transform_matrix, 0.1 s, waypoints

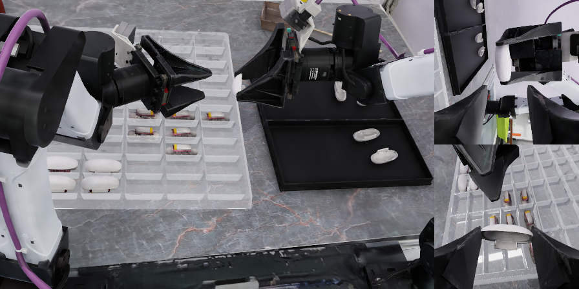R 313 -13 157, 10 98 -15, 99 -12 -12, 58. L 305 65 162, 47 -88 -8, -1 -9 100, 46. Camera -266 190 713, 61 -20 -77, -12 -98 16
right matrix: 0.135 0.986 0.101 0.313 0.135 -0.119 0.984 -0.013 0.982 -0.119 -0.149 0.157; gripper: 0.058
left matrix: 0.885 -0.006 0.466 0.305 0.464 -0.093 -0.881 0.065 0.049 0.996 -0.080 0.162; gripper: 0.046

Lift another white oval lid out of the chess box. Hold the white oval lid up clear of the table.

right matrix: 0.052 0.998 0.037 0.305 0.057 -0.040 0.998 -0.001 0.997 -0.049 -0.059 0.177; gripper: 0.047
left matrix: 0.846 -0.015 0.533 0.314 0.532 -0.040 -0.846 0.062 0.034 0.999 -0.026 0.176; gripper: 0.048
